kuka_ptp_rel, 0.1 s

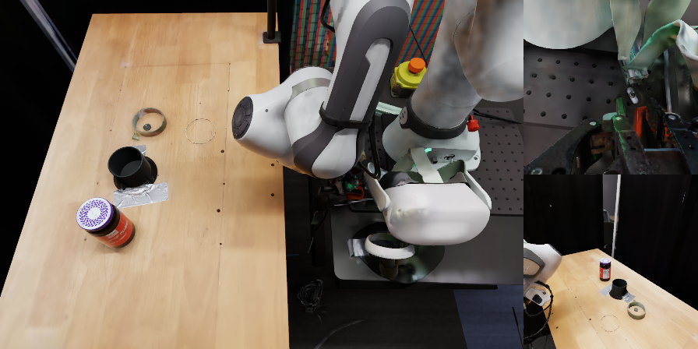R joints 2 10 21 -158 9 123 6, 143 109 52, -71 -10 -70, -16 99 2, 25. Camera 326 463 725, 4 -45 -89, -100 -7 -1

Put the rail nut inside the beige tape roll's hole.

GRIP(26.0)
